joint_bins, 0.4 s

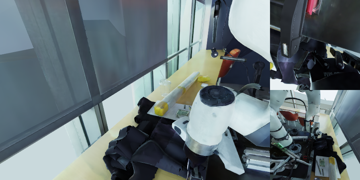R joints 48 41 -17 -140 -32 184 46, 377 218 30, 13 -10 -99, -33 93 -14, 64. Camera 318 568 515, 56 -72 -41, -81 -58 -9

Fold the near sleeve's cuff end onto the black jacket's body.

128 128 128 128 128 128 128 184
